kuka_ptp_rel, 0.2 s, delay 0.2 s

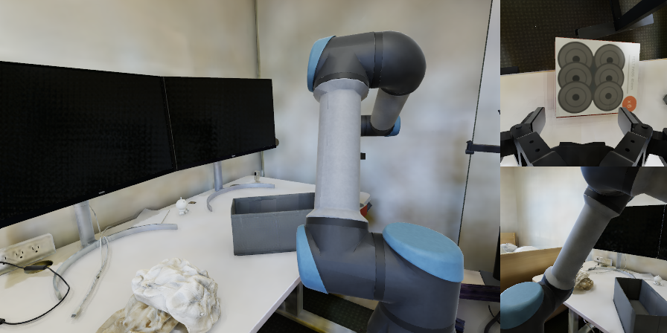R joints -261 -61 87 -102 -91 115, 222 -565 80, -6 24 -97, 27 94 22, 85. Camera 54 494 441, 46 -86 -23, -89 -46 -5

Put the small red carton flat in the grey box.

PTP_REL {A1 -2.98, A2 4.19, A3 -5.55, A4 9.22, A5 2.44, A6 -3.60}
